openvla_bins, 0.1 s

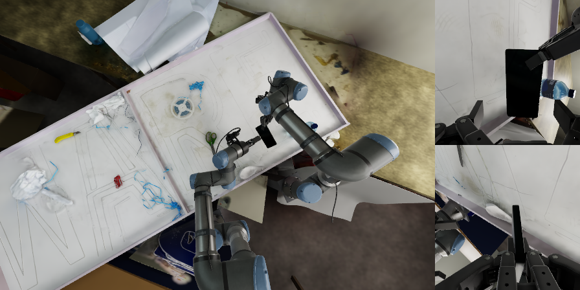R 284 -107 980, -15 80 58, 71 -32 63, 11. L 214 -24 932, 67 -32 67, 55 -41 -73, 87. Camera 1149, -1 -11 -99

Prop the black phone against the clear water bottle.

132 127 129 129 129 129 0 126 129 126 128 128 128 255
